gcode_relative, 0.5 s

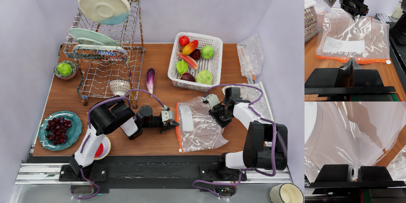R 225 -315 21, 23 19 -95, 65 -76 0, 0. L 226 -117 19, 9 -98 -16, -100 -9 0, 0. Camera -171 13 954, 49 -1 -87, 0 -100 1

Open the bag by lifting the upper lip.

T2 G91 G1 X0.4 Y-0.1 Z0.1
